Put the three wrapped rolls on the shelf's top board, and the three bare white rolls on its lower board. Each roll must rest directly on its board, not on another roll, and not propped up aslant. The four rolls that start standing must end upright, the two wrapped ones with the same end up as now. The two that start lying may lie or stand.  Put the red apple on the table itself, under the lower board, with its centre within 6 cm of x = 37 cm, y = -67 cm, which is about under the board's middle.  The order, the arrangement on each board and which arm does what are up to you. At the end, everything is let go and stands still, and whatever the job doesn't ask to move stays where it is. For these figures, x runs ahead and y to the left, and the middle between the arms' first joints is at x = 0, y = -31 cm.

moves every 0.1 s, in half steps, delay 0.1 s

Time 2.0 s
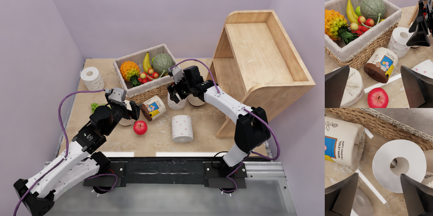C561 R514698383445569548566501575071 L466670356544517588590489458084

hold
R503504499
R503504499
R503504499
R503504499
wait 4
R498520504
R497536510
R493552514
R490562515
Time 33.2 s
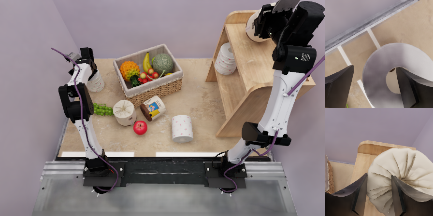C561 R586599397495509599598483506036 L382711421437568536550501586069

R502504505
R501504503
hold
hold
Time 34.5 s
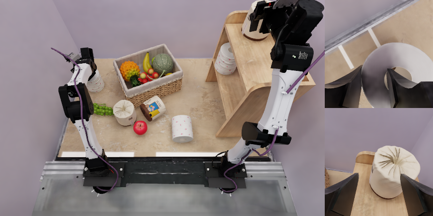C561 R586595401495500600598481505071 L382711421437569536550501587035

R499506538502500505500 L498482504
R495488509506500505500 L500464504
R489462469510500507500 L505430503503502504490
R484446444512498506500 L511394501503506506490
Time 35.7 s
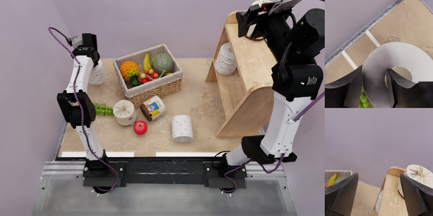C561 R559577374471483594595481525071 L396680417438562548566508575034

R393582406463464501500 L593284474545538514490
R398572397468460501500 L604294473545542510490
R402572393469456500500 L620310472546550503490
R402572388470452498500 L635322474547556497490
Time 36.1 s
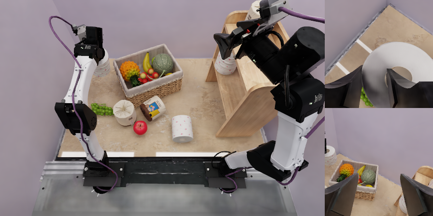C561 R540581357449489585586484549071 L410661414445553564578506562034

R403570387471448496500 L648340476543562491490
R405574388470444493500 L657354480543566486490
R408576387471442491500 L664370484540568485490
R410578383472442490500 L667378483541570483490
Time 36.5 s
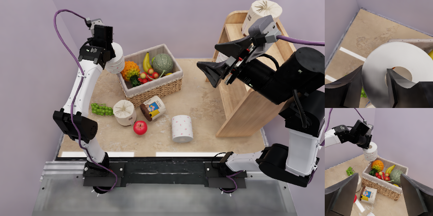C561 R525584336424491564565488575071 L432651410467550580593502538034

R413576373474440489500 L670384480540572480490
R417568369478440491500 L670384476541572478490
R427560372480444492500 L670388471539572477490
R434556376481448493500 L671394470539572477490
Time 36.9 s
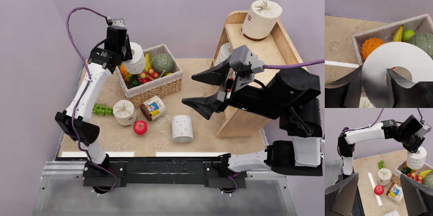C561 R512592314406497533533493594071 L457648408497549587600496506034

R446548395486460493500 L673398466539572477490
R457546414488468494500 L674404464540572476490
R472534454490484493500 L675408463540572476490
R485526481492496494500 L677412463541572474490
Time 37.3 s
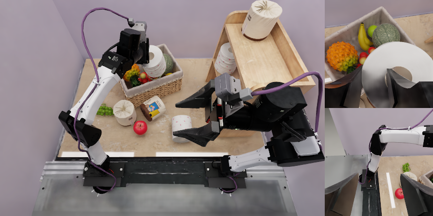C561 R504597296400499509509497600071 L482647403527546585596492474034

R494520495492502494500 L677416463541570474490
R495524497493502492500 L679422463541570474490
R495528497492500489500 L679424455542568472490
R495530497493500487500 L677422450543568470490
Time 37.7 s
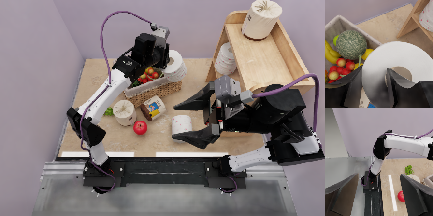C561 R504596295400497508508498600071 L506648398553539575583490446034

R493530496495500488500 L672416443546568468490
R494530499498500487500 L669410439550568465490
R494526499498500490500 L655406436551562463490
R496518498499500493500 L641404436552558461490
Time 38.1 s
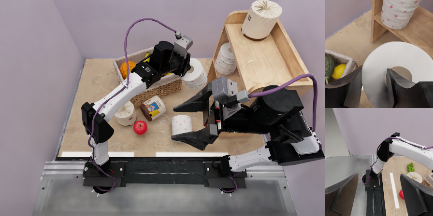C561 R503598295400499508508500600071 L531653391575532558564491424034

R498508499 L596396451544542464490
L553390467538528466490
L521386482532516469490
R500494500 L509384487529512470490
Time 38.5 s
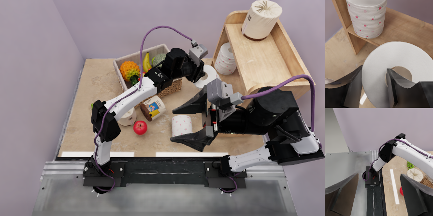C561 R503600295400503508508500600071 L546655385585524547549494413034

R502494501 L505390487525510473490
R503494499 L502394488525510474490
R503494499 L502398488522510475490
R502494501 L499404488521506477490
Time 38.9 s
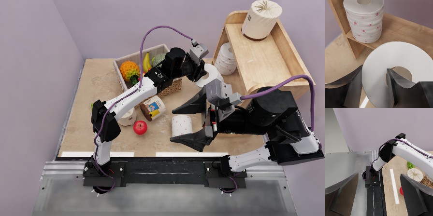C561 R503600295400503508508500600071 L547652385587520545546496412034

R502494501 L496412491517504480490
R502494501 L495422493515500483490
R502494501 L493442496511500488490
R502494501 L498468499506498492490
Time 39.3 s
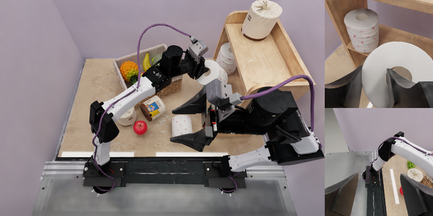C561 R503600295400503508508500600071 L547643383590511543544498410034

R503494499 L500494504
R502494501 L503512506
R502494501 L501518507495498504490
R502494501 L502518505495498504490
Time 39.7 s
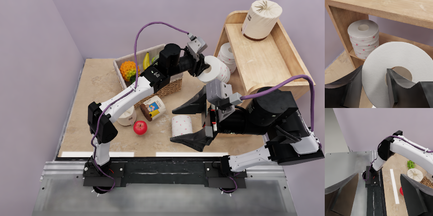C561 R503600295400503508508500600071 L547638383590506543544500410034

R501494498 L503518504495498504490
R501496498 L503520504495498504490
R501496498 L503522504495500504490
L502520505495500504490
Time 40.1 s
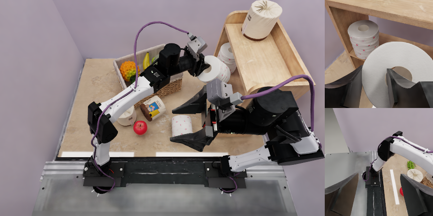C561 R503600295400502508508500600071 L546638383590506543544500410034

L502518505
L505516503
L505512503
L505510503
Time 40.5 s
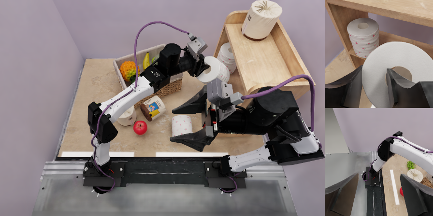C561 R503600295400502508508500600071 L546639383590507543544499410034

L504508502
L502504501
hold
hold
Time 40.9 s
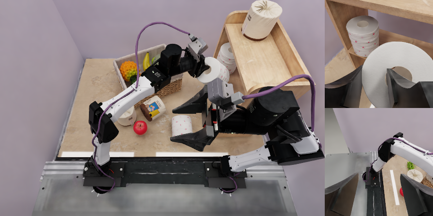C561 R503600295400502508508500600071 L547641383590508543544499410034

hold
L522504500
L544510502
L564516506
L575528503
L580532499
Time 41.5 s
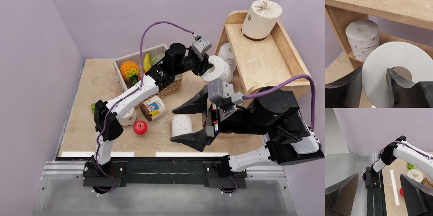C561 R503600295400502508508500600071 L553641385590507543543500410034

L578530498
L563526501
L548524503
L528528503
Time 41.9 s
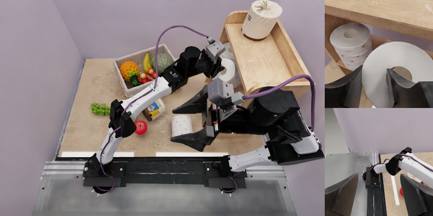C561 R503600295400502508508500600071 L565646385590507542542500409034

L517530502
L509528500
L507526499
L506526497
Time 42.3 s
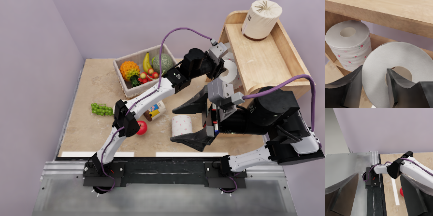C561 R503600295400502508508500600071 L568649386590508543543500410034

L505520496
L503508495
L504500493
L504500493
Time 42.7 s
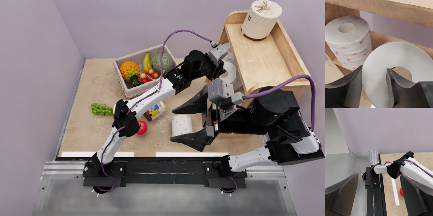C561 R503600295400502508508500600071 L568652387590509543544500410034

L502500492
L499498493
L497498494
L496496495
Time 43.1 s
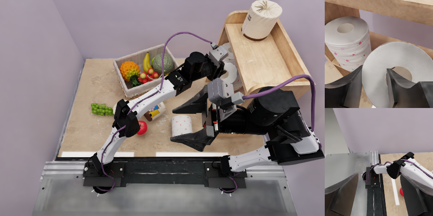C561 R503600295400502508508500600071 L569653387590507544544500410033

L494496495
L497496494
L496496495
L496496495
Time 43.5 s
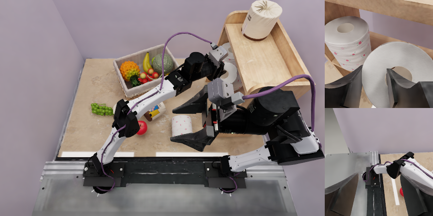C561 R503600295400502508508500600071 L569652387589507544544500410033

L497496496
L497496496
hold
hold
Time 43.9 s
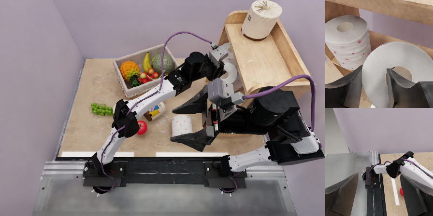C561 R503600295400502508508500600071 L568652386589509544544499410033

hold
hold
L499496506501500498537
L498496512501500498537
L509492518504498493534
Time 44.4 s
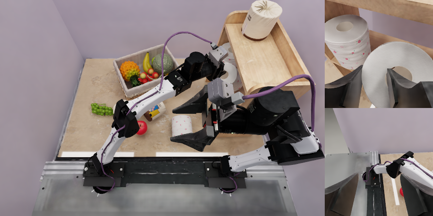C561 R503600295400502508508500600071 L568652386589509544544499410067

L520492526506498489500
L533490533508498484500
L548502538511498483500
L555532542506500488500
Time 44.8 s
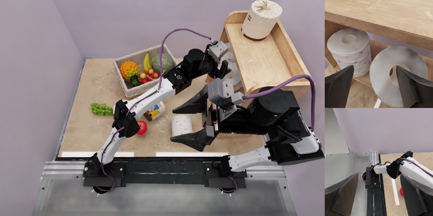C561 R503600295400502508508500600071 L569643386590499544544499410069

L558556539504500493500
L534550525
L508532511
L480508494497500505500
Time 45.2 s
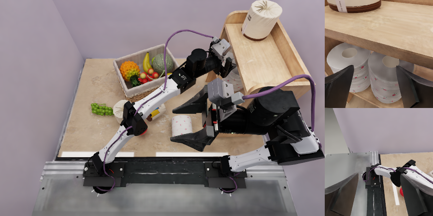C561 R503600295400502508508500600071 L574642390589492544544500410069

L464488483497500505500
L454492449490504515500
L450502422486508522500
L457550396483506536500
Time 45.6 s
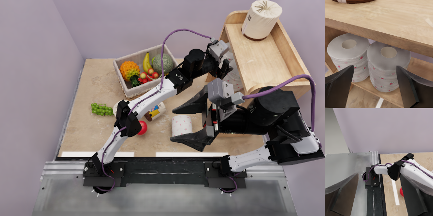C561 R503600295400502508508500600071 L569642386590498544544498410069

L466600383483506550500
L475644383490502558500
L474668394498498564500
L467674406511494566500
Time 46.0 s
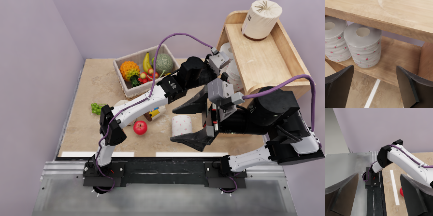C561 R503600295400502508508500600071 L563646364591515538538499408069

L461662414520494565500
L456648416530496563500
L452638419538498561500
L448636421546504560500
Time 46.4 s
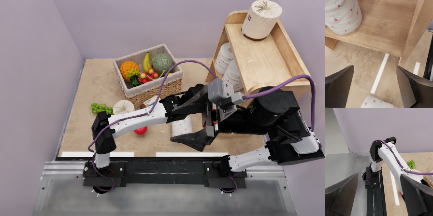C561 R503600295400502508508500600071 L558667345585538538535515407069

L447636425552508561500
L446630436558512562500
L447620445562514559500
L449604460565518556500
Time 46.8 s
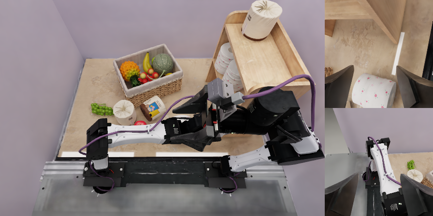C561 R503600295400502508508500600071 L549688326574553541516545412069

L448594471567520553500
L449580485567522553500
L451572495568522551500
L453562505567522553500
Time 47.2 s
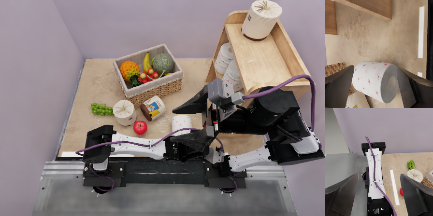C561 R503600295400502508508500600071 L542700319567558546494566425069

L452560509569522554500
L452560514567524557500
L452560518568524560500
L453562521567524562500
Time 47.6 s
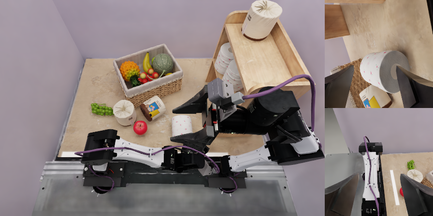C561 R503600295400502508508500600071 L536706317562558553470580448069

L453562521566522564500
L465556520550516551500
L477548518534508538500
L485540517522502527500
